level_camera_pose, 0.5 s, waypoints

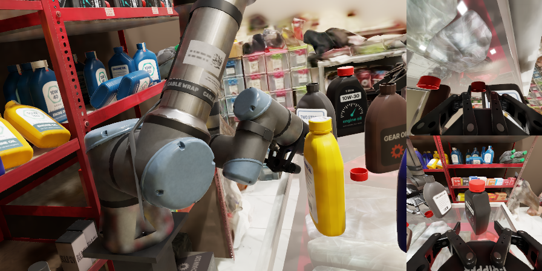R 481 253 1069, -82 50 28, 32 0 95, 87. L 265 358 868, 63 64 44, -57 0 82, 38. Camera 380, -4 28 96, 99 16 0
R620563517418550528532500595087 L566589467563564544443500582038

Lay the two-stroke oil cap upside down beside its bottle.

R620563517418550528532500595086 L566589467563564544442501582056
